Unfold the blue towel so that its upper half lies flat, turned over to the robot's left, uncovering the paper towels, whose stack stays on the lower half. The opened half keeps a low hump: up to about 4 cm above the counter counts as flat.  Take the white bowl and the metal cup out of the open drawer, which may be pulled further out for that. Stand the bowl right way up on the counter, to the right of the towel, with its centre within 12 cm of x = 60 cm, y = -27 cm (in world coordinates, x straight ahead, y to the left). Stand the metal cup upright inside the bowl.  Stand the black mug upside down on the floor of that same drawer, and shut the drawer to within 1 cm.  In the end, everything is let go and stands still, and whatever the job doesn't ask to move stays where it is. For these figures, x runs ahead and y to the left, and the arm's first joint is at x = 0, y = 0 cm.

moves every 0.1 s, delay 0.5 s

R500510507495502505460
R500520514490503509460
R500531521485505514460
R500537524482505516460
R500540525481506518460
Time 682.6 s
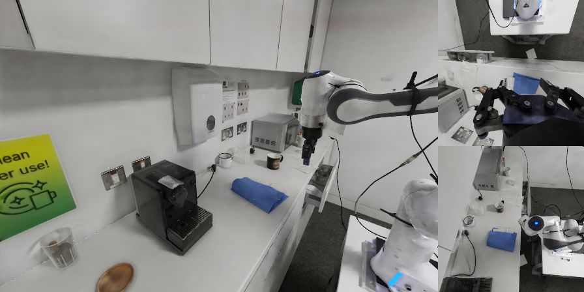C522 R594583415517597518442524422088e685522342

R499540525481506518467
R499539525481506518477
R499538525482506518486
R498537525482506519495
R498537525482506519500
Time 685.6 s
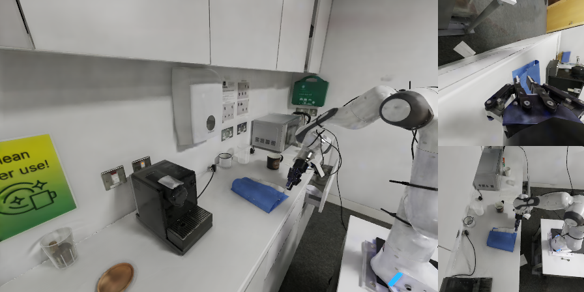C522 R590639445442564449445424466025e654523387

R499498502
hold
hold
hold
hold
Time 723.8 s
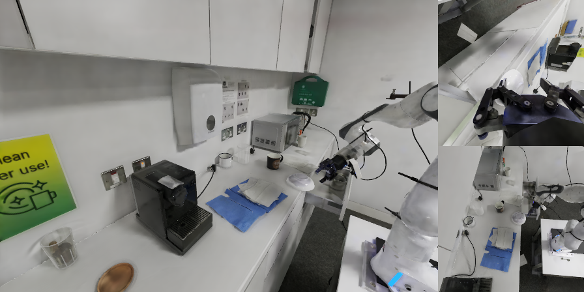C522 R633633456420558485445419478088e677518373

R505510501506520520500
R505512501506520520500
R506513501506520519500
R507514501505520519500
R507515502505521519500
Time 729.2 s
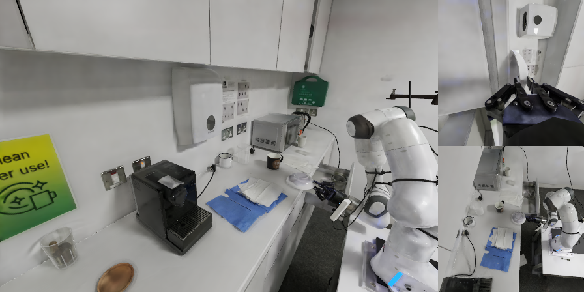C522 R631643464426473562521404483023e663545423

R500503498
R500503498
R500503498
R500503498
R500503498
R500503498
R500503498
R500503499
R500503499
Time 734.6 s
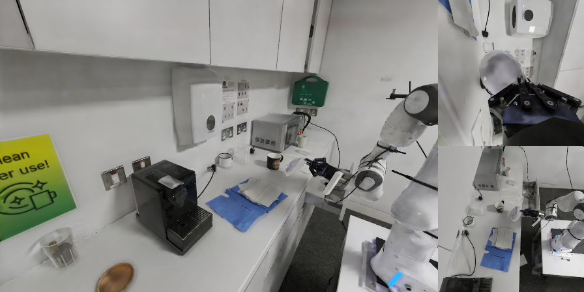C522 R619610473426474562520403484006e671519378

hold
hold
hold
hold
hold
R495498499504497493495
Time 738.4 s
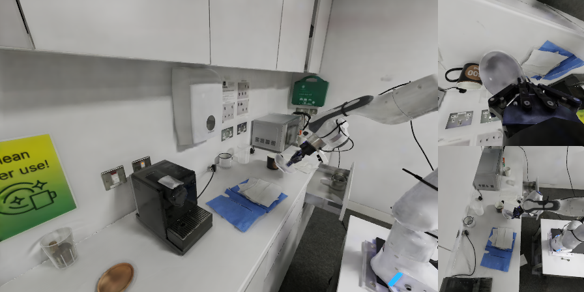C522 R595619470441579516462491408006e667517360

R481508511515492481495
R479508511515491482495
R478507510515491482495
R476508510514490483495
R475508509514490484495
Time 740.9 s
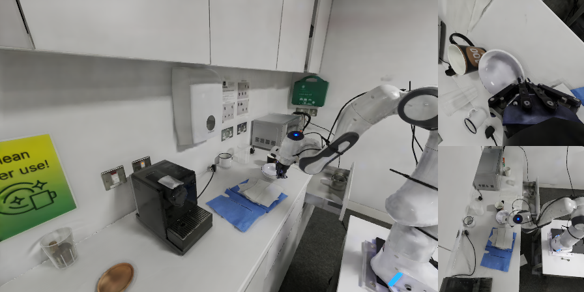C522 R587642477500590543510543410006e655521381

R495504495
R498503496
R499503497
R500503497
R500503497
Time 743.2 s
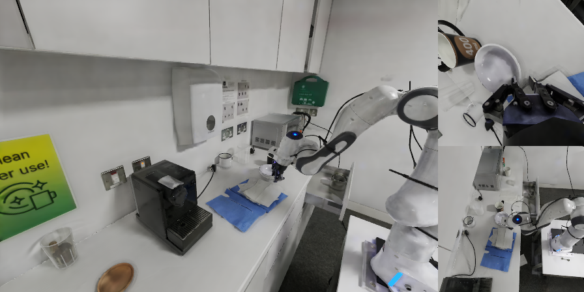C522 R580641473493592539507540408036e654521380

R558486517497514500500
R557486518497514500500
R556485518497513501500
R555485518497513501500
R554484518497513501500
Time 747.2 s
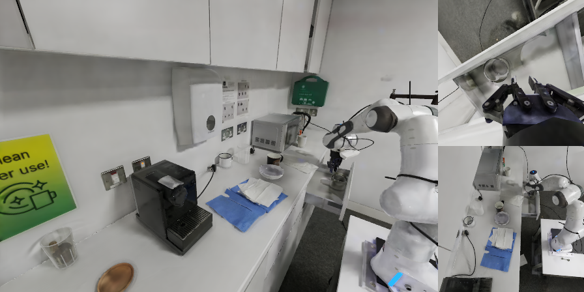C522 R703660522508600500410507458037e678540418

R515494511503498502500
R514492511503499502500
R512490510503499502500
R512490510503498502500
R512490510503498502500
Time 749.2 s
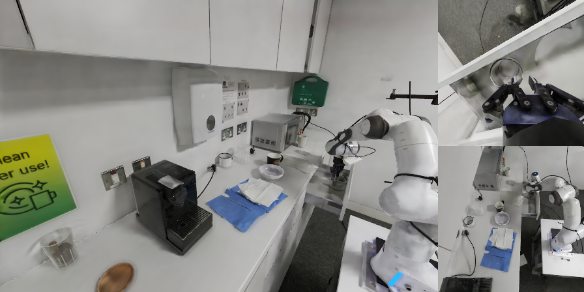C522 R715674529506600502410507458037e684551427

R497501496
R498501497
R498500498
R498500498
hold
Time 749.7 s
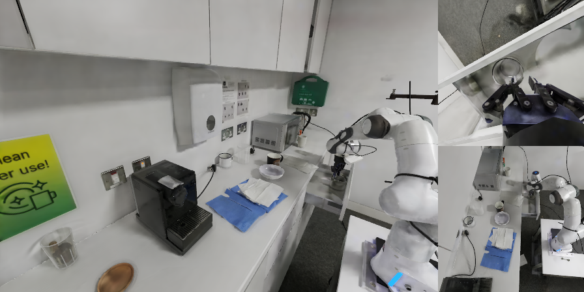C522 R716672529506600503410506457037e684550426

hold
hold
hold
hold
hold
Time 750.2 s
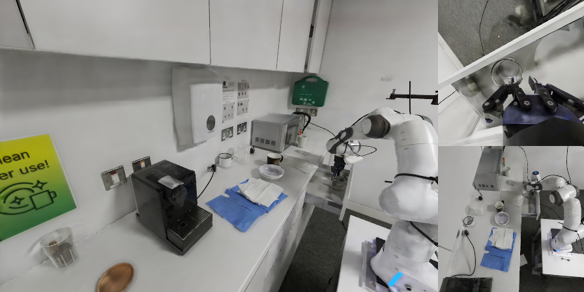C522 R715672528505600502410506457037e684550426

R500510501
R500519500
R500520501
R501524504
R502525506
R502524508
R503523508
R503519509
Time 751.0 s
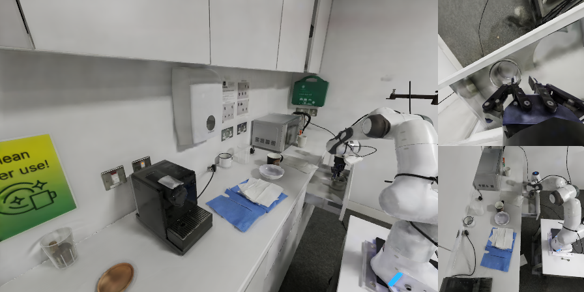C522 R714673526505600501410505457037e684550426

R503517509
R503516510
R504516510
R504517510
R504515510
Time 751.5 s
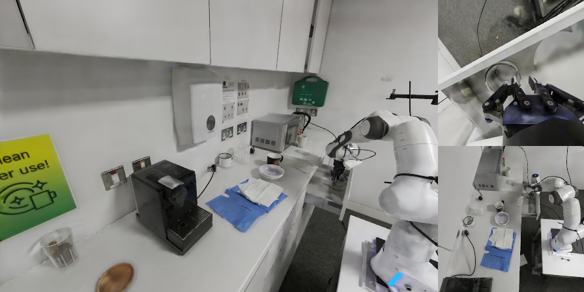C522 R714679525505600500410505457037e684552427

R504512511
R504509511
R504508511
R504507511
R504507511
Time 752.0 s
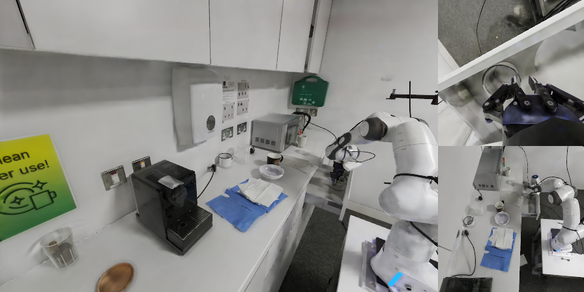C522 R714683525505600500410505457037e685554428

R504507510
R503506508
R502504506
R501501503
hold
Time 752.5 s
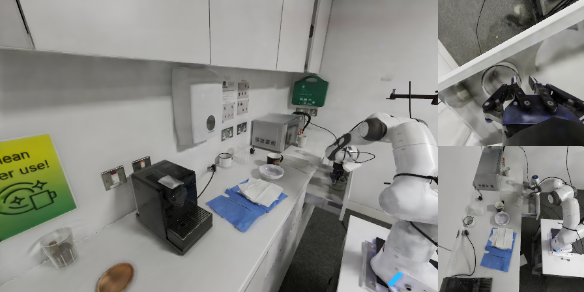C522 R714684525505600501410505457037e685554429

hold
R500498498
R499499498
R499499498
R499499498
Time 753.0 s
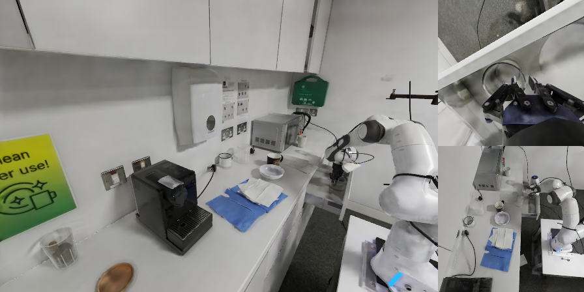C522 R715686528505600502410506457037e685557430

R499499498
R499499498
R499499498
R499499498500499500464
R499499498500499500464
R500499498500500500466
R500499497500500500476
R500499497500500500485
R500499497500500500494
R500499497
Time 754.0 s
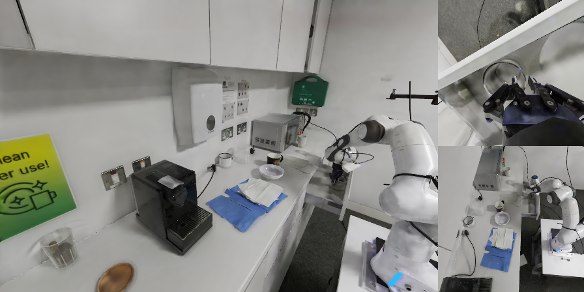C522 R715686528505600502410506457034e685557430

R500499497
R500499497
R500499498
hold
hold
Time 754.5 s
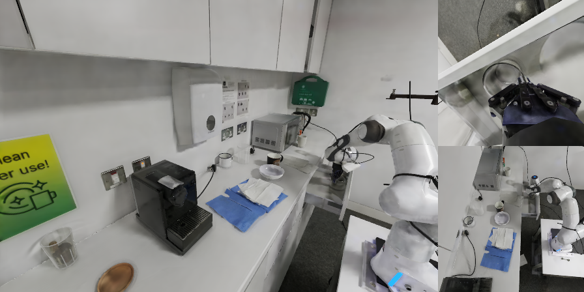C522 R715686528506600502410506457004e685557430

hold
hold
hold
hold
hold
R500489501
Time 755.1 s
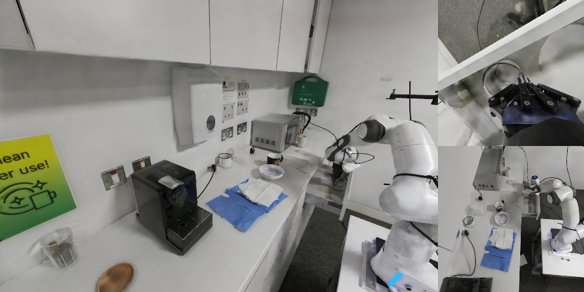C522 R715686528505600502410506457004e685556430

R500479501
R497466501
R495456499
R492451496
R490450495
R488450494
R488452494
R488453494
R488454495
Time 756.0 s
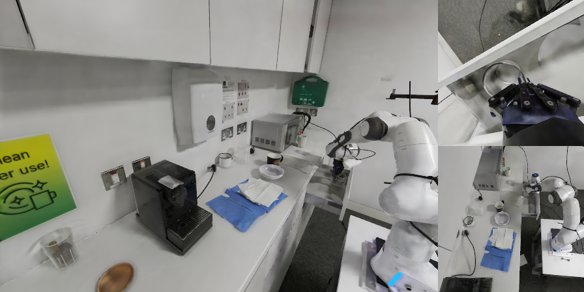C522 R715678529506600504410507457004e685553428

R488454495
R488453496
R487453496
R485453496
R480455496
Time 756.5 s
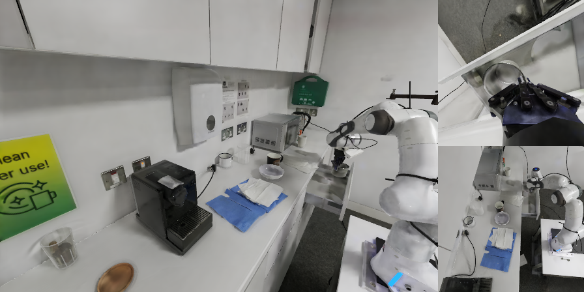C522 R713658530506600504410507457004e682544421

R476457495
R470462493
R466465491
R462472488
R459478484
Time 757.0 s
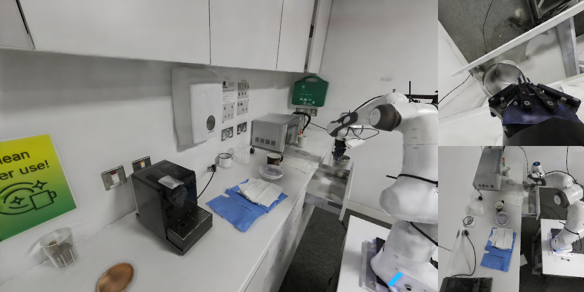C522 R709642528506600504410507456004e679538415

R457485481
R457489479
R457493477
R457494477
R458495477
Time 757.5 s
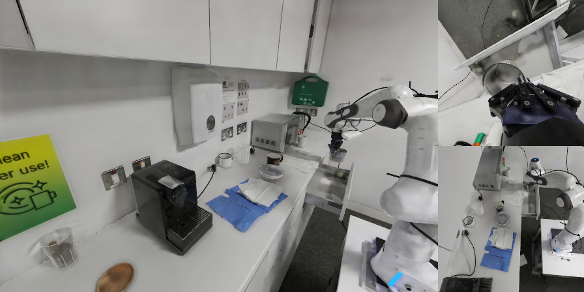C522 R697627526505600504410507457004e675532408

R458494478
R459494479
R459494480
R460494481
R460494482
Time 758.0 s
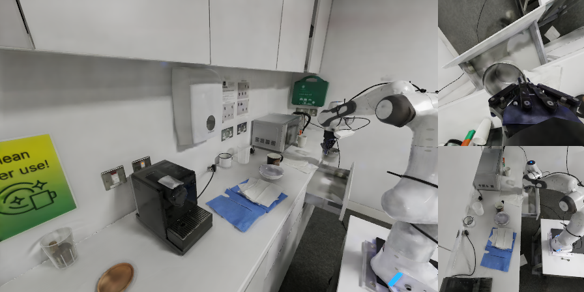C522 R680623519504600503410505457004e670527401

R460494483
R461494484
R461494484501500497497
R461494485501500497497
R461493485501500497497
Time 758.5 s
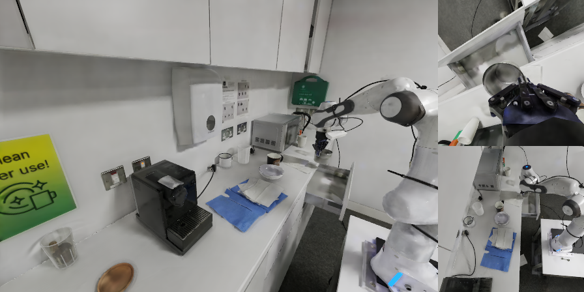C522 R662622512503600502410504457004e667524395

R461493485501500497497
R461493485501501497497
R461493485501501497497
R461493485501501497497
R461493485501500497497
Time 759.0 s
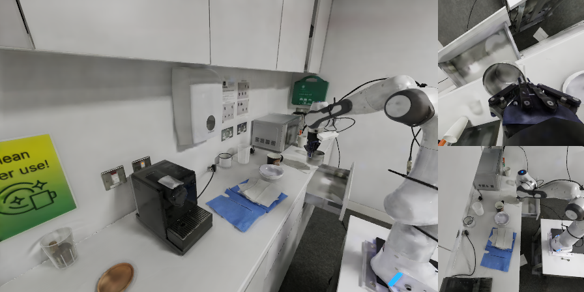C522 R645621504503600501410503456004e664522390

R461492485501500497497
R461492485501500497497
R461492485501501497497
R461492485500501497497
R461492485500501497497
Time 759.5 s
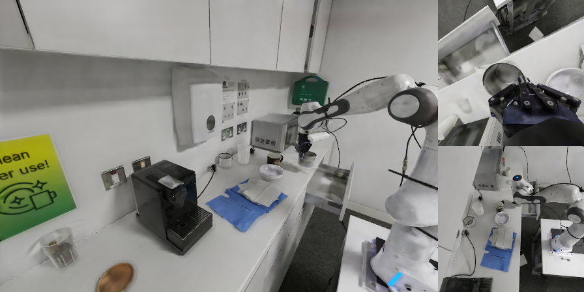C522 R628621498503600502410503457004e661521386

R461492485500501497497
R461491487500501497497
R460490488500501496497
R459489490500501496497
R457490492500500497497
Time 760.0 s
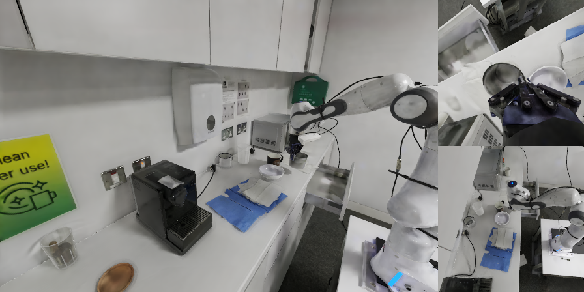C522 R611620491503600502410503456004e658521384

R455493500
R456497506
R466499512499501497497
R470502517499501497497
R474502521499501497497
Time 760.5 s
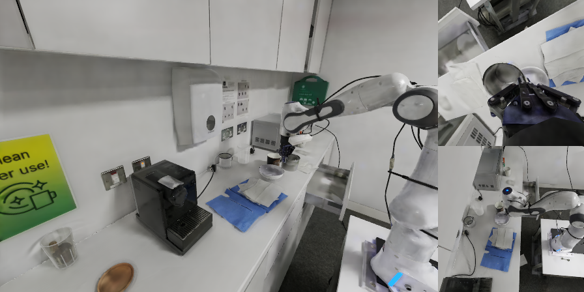C522 R596618482503600503410504456004e656521383

R475502522
R477501520
R481500518
R484500516
R485499515
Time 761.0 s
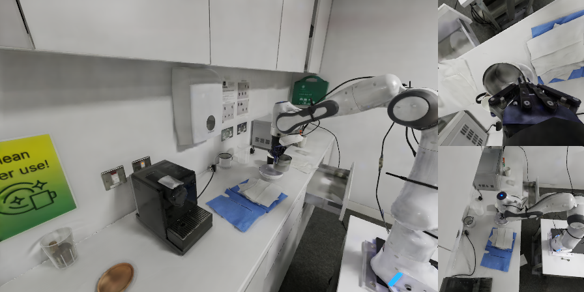C522 R583618480503600503410504456004e652523386

R486499515
R486499515
R486500515
R488500514
R491500513
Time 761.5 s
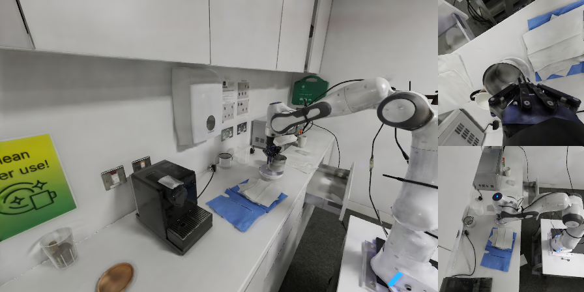C522 R577619483503600503410504456004e649525391

R493499512
R495499511
R495498510
R494497509
R494496509
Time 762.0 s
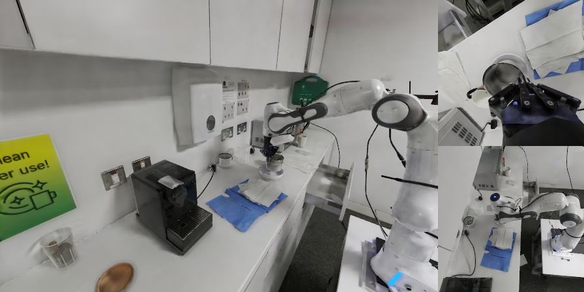C522 R573620485503600503410504456004e647527394

R496495506
R498495504
R500497501
R500498499
hold
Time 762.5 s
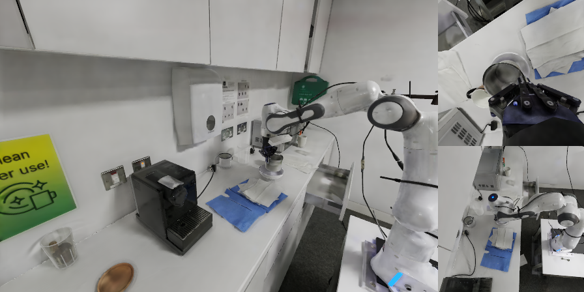C522 R573621486506600502410506456004e646529397

R501500498
R502500498
R502500499
R502500499
R502500499
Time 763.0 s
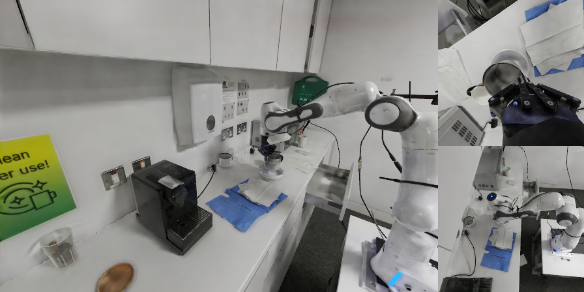C522 R572619488506600502410506457004e645529398

R502500499
R502500499
R502500499
R501511498
R501519497
R500520497
R499522500
R497521502
R496520504
R496519504
R496516505
R496515505
R497513505
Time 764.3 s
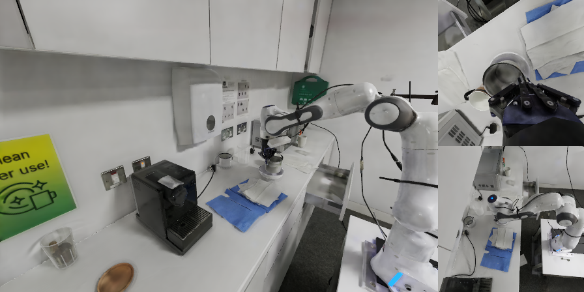C522 R573624486507600501410507457004e645529398

R497513505
R497513505
R497510505
R496508504
R496505504
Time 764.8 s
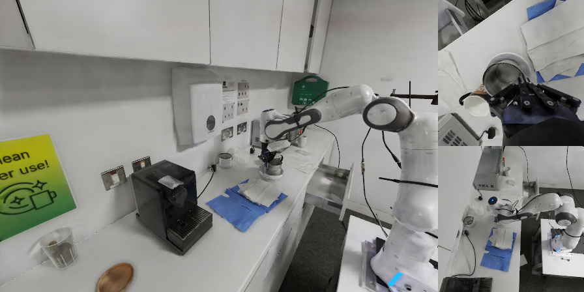C522 R573630486507600501410507456004e645530399

R496504504
R496504505
R496504505
R497504504
R498503502
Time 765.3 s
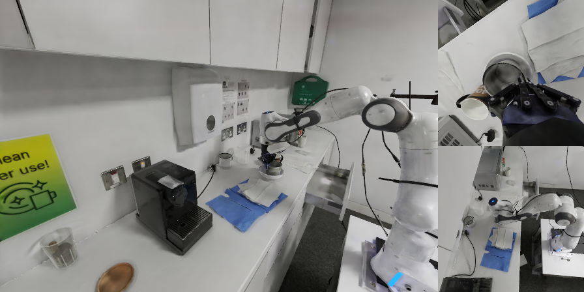C522 R573632486507600501410507456004e645531400

R500502501
hold
hold
hold
hold
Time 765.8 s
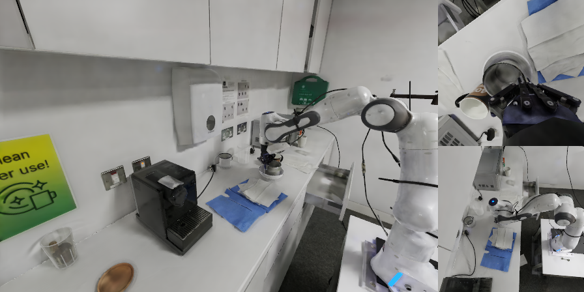C522 R572633487506600502410506457004e644531400

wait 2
R501500500500500500533
R501498500500500500533
R500486500500500500530
R499473500500500500521
R499459502500498501512
R501449503500497501500
R508454511500490502500
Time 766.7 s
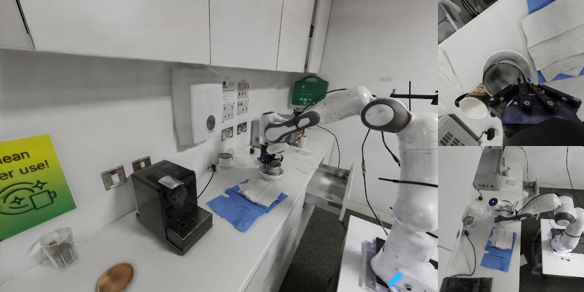C522 R572633487506600503410506457006e644531400

R513463519499483504500
R519477527499478505500
R521487532498475507500
R519493536499473508500
R516495538499472509500
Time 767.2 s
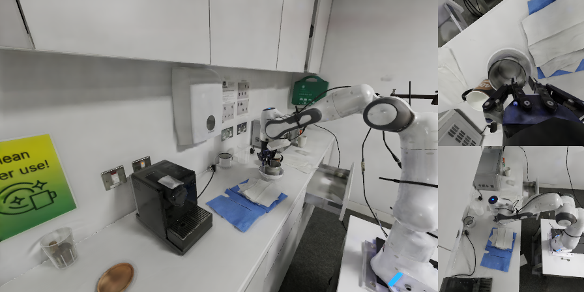C522 R572626489505600505410507456036e645530399

R513497539500471510500
R511498540500471510500
R511497541500471510500
R510497542500470510500
R509496543500470511500
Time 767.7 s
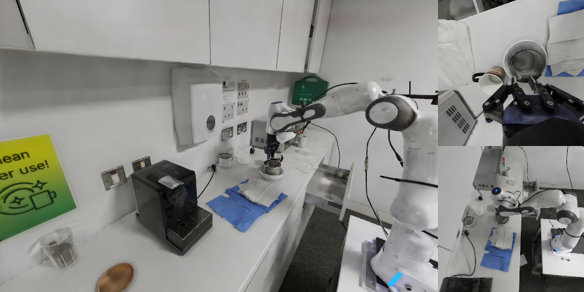C522 R582620501500600508424505435036e649529400

R507495542500472511500
R501494533500479510500
R498494528500481509500
R496493524499482509500
R496492521499483508500
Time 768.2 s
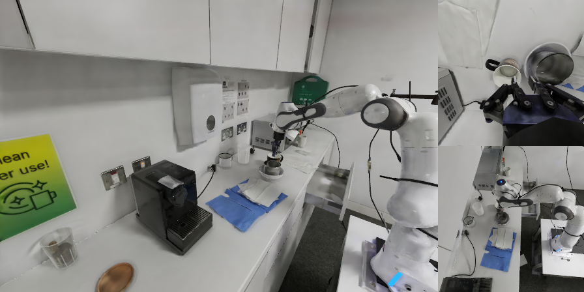C522 R592622515491599508451502413036e653532406

R498491519498485508500
R496491514498488507500
R495490512498490507500
R494490510498491507500
R495490509497491507500
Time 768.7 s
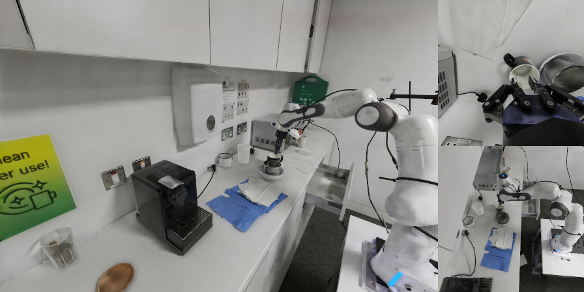C522 R597623526483598507473502404036e656537413

R496490509497491506500
R497491509498491506500
R496491509498491507500
R494491506498493506500
R493490503497495506500
